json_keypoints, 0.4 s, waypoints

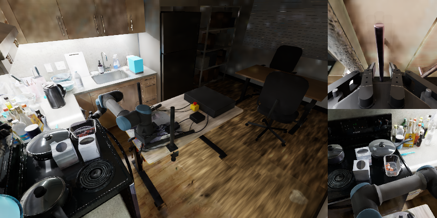R 269 -644 -140, 87 48 0, 0 0 -100, 32. Camera 568 789 885, -58 -58 -56, -71 71 0
{"arm": {"points": [164.2, -702.3, -140.0, 269.1, -644.2, -113.6, 269.3, -644.1, -165.4]}}

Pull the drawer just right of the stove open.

{"arm": {"points": [169.2, -700.5, -137.7, 274.0, -642.1, -112.3, 274.3, -642.3, -162.1]}}
